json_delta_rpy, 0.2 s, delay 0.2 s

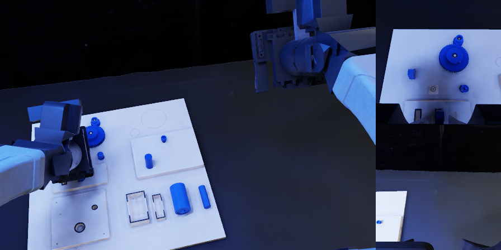R 337 -247 228, 74 2 -68, 2 -100 -1, 74. L 327 162 42, 62 3 -78, 5 -100 0, 30. Camera -122 5 725, 61 -11 -78, -18 -98 0

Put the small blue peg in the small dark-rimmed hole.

{"left": {"position": {"x": 8.2, "y": -24.7, "z": 10.1}, "rotation": {"roll": 0.4, "pitch": 0.2, "yaw": -4.8}, "grip": 0.40}}
